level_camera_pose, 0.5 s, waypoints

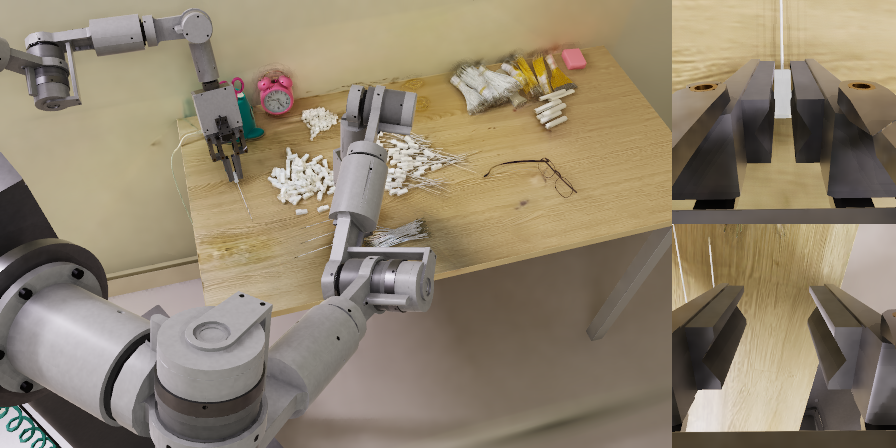R 34 1061 760, 1 100 0, 42 0 -91, 33. L -235 1162 1000, 18 88 -44, -93 0 -37, 8. Camera 1188, 0 81 59, 100 0 0
R509765440501600500542500409033 L441791500518588456407500463008

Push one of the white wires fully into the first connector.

R508766439500600499543499410034 L441793500518588456407501463004
